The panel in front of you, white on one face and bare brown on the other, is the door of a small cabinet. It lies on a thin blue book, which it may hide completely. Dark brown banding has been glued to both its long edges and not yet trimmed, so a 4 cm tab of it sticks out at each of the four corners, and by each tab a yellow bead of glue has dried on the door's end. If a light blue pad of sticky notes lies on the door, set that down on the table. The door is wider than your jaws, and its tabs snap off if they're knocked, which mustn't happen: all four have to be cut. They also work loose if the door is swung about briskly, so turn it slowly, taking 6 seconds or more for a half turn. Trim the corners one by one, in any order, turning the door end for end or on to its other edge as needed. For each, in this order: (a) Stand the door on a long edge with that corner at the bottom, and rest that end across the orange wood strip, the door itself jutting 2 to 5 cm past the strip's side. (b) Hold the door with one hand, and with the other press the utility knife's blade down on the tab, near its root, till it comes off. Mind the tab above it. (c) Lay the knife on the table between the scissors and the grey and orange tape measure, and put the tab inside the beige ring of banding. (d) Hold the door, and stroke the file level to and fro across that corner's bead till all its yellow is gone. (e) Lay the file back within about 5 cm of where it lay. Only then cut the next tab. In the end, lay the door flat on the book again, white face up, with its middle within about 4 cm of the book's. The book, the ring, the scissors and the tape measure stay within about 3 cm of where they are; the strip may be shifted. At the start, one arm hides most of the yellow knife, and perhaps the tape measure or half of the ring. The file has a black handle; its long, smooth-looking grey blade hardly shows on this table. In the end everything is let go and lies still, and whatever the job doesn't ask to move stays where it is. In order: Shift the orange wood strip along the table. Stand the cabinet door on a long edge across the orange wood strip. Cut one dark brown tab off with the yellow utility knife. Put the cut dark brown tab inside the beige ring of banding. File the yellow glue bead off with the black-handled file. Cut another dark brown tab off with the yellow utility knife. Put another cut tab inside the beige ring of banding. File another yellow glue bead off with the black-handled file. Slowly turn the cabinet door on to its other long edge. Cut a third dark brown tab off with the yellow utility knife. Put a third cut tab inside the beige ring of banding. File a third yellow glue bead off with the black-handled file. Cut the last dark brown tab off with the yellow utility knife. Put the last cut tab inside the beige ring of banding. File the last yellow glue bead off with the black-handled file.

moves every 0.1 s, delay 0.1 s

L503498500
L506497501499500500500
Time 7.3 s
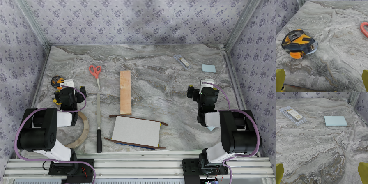C561 R591722383521542588598492480093 L419723383473544585596510526093

L514492501497501499500
L521486503496501498500
L526475506497500498500
L528470507497499498500
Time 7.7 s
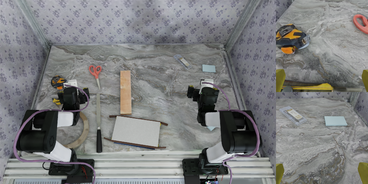C561 R591722383521542588598492480093 L424724383477550584597510521093

L531473504494499497500
L532479501491498497500
L534485499489498497500
L535489498489498498500
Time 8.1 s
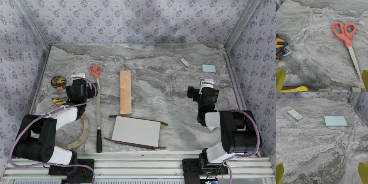C561 R591722383521542588598492480093 L439716386484556581599507514093

L528493497490497499500
L528497497489497499500
L530503498488497499500
L535504499487498499500
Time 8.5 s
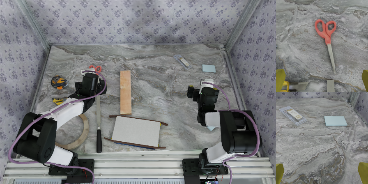C561 R591722383521542588598492480093 L450713386488562577599506511093

L538504499488498499500
L537503499488498499500
L536504499488498499500
L535508499488498499500
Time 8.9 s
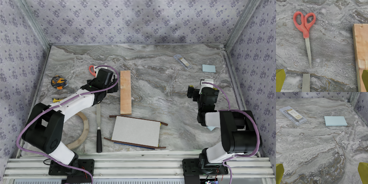C561 R591722383521542588598492480093 L467714387493572569600504506093

L536512498488498499500
L535515497488499499500
L523512496490499499500
L520512496492499499500
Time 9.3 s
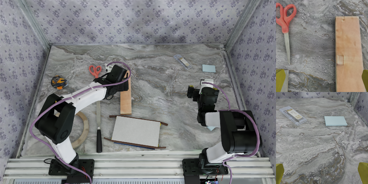C561 R591722383521542588598492480093 L478717388495578562600503505093

L518511496493499499500
L521512498493500499500
L520511498493501499500
L516509498494500499500
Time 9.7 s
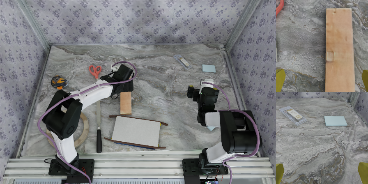C561 R591722383521542588598492480093 L484721388496582557600502504093

L513507498495500499500
L512506497496500499500
L511506497496500500500
L511506498496500500500
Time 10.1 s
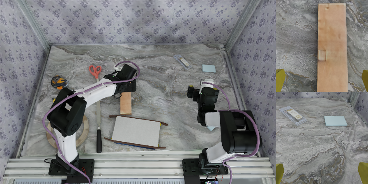C561 R591722383521542588598492480093 L487722388497584555600501503093

L511506498496500500500
L510505498496500500500
L507503497497500500500
L505502497
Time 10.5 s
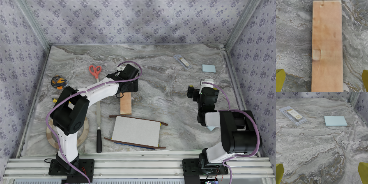C561 R591722383521542588598492480093 L489724388498585553600501503093

L503502497
L503502497
L503502497
L503501498
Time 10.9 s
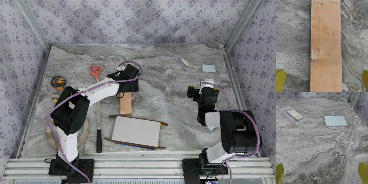C561 R591722383521542588598492480093 L490724388498585553600501503093

L502501498
L500501499
hold
hold
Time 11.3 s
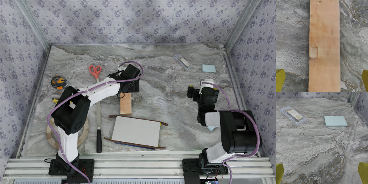C561 R591722383521542588598492480093 L490724388498586552600501503093

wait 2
L500502501
L500504501
L500511501
L501516501
L501522501
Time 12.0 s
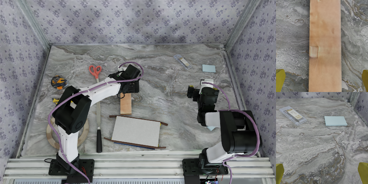C561 R591722383521542588598492480093 L490725387497586551600502503093

L501525501
L500524500
L501521501
L501517501
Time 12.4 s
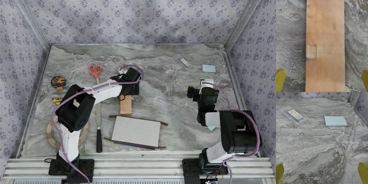C561 R591722383521542588598492480093 L490732387496586550600503503093

L501514501
L500514500
L500514500
L500514499
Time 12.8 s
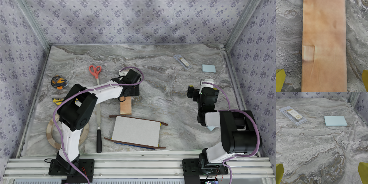C561 R591722383521542588598492480093 L490735388497586551600502503093

L500515499
L500512499
L500509499
L499506498
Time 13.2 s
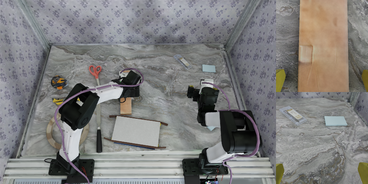C561 R591722383521542588598492480093 L491738388497586551600502503093

L499505498
L499504498
hold
hold
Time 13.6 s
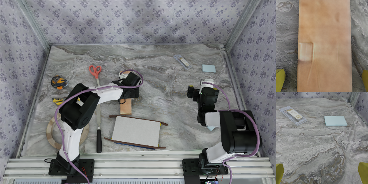C561 R591722383521542588598492480093 L490739388497586551600501503093

hold
hold
hold
L499499500500500500460
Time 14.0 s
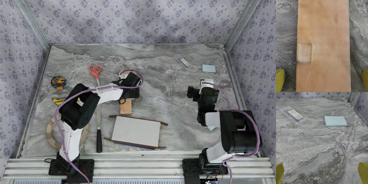C561 R591722383521542588598492480093 L491739388498586552600501503093

L499499500500500500460
L499499500500500500460
L499499500500500500460
L499499500500500500460
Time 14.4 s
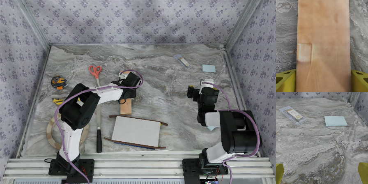C561 R591722383521542588598492480093 L491739388498586552600501503059

L499499500500500500460
L500496500
L500492500
L500483500
L500473500
L506466502
L514459506
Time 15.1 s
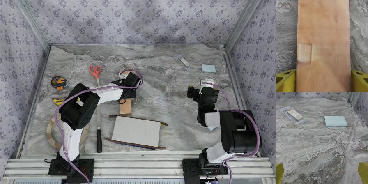C561 R591722383521542588598492480093 L490739387497586550600502503059

L528461511
L540466516503499498490
L532479513
L529496511
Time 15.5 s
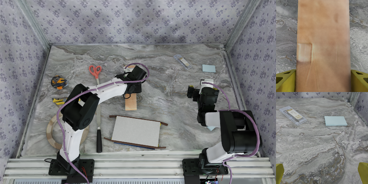C561 R591722383521542588598492480093 L502728391502585553600497501059

L525504509498497504490
L521501511499497504490
L523497512501497503490
L520496511502497503490
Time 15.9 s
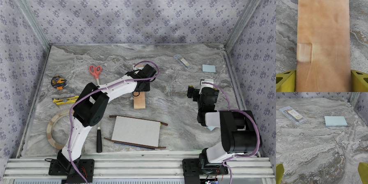C561 R591722383521542588598492480093 L511732393501587549600499501059

L514496511503496503490
L508502509503496504490
L503505507502497504490
L502503508503497504490
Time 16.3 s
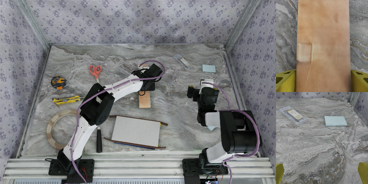C561 R591722383521542588598492480093 L516733394501587549600498502059

L500503508503497503490
L499501508504497503490
L500500508504498502490
L500498508505498502490
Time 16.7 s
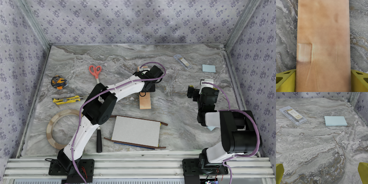C561 R591722383521542588598492480093 L516737394499588548600500503059

L500500509505498502490
L500502509505498502490
L500504509505498502490
L499504508504498502490
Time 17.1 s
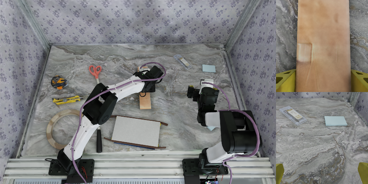C561 R591722383521542588598492480093 L516738394499588548600500503059

L499504507504498502490
L499503506504498502490
L498503506504498502490
L498503506504498502490
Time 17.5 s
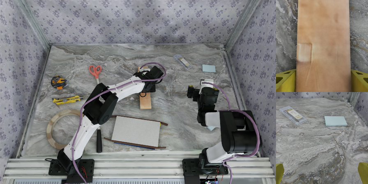C561 R591722383521542588598492480093 L517738395499587549600499503059

L498503505503498503490
L497502505503499503490
L497502505503498503490
L498501504502499502490
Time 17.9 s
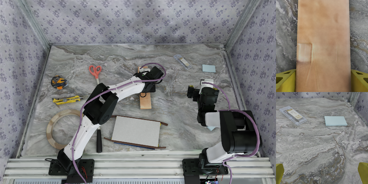C561 R591722383521542588598492480093 L517739395499587550600500503059

L499500503
L500499502
L500499502
L501498501
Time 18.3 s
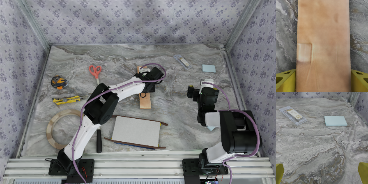C561 R591722383521542588598492480093 L516739396497586551600501504059

L501498501
hold
hold
hold
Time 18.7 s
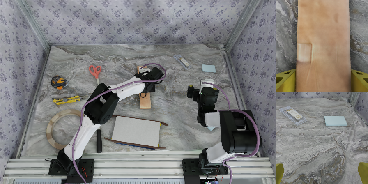C561 R591722383521542588598492480093 L516739396497586551600501504059

hold
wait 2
R500500500500500500472 L500499500500500500521
R500500500500500500472 L500499500500500500521
R500500500500500500485 L500499500500500500519
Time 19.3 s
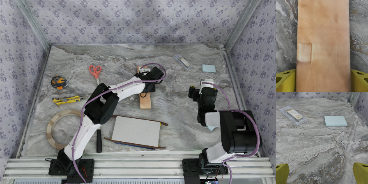C561 R591722383521542588598492480073 L516739396497586552600501504070

hold
L498502498
L498502498
R494499495499498498500 L498497498
R489499490498497496500 L498492498
R479498480496494493500 L498482498
R473494473496492489500 L499472498
